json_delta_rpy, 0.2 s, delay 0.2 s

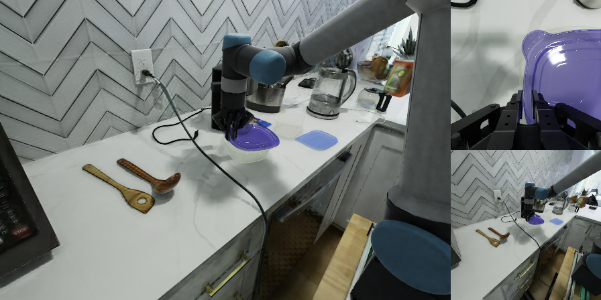R 559 32 91, 0 -1 -100, -39 -92 1, 11. Camera 86 547 477, 58 -61 -54, -70 -71 5

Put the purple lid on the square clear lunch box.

{"arm": {"position": {"x": 2.8, "y": 0.7, "z": -1.9}, "grip": 0.00}}
